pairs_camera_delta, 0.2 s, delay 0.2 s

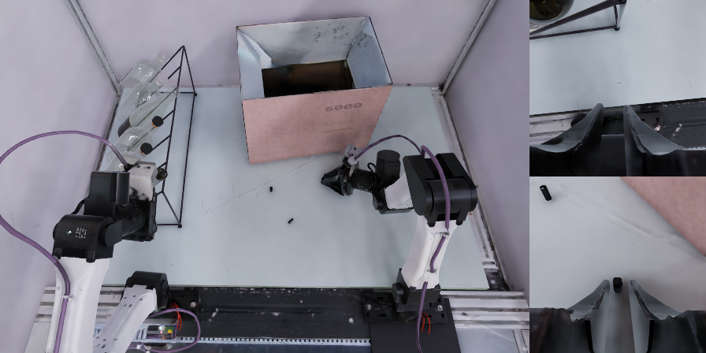R 181 6 1073, -87 -23 44, 44 -78 46, 20. L -259 111 812, 10 -6 99, 99 11 -9, 19. Camera 954, -3 -51 -86

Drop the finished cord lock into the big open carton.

R: position x=+0 y=-2 z=-1 rotation rx=+0.2 ry=+0.0 rz=+0.0 grip=-1 | L: position x=+0 y=+0 z=+0 grip=+1
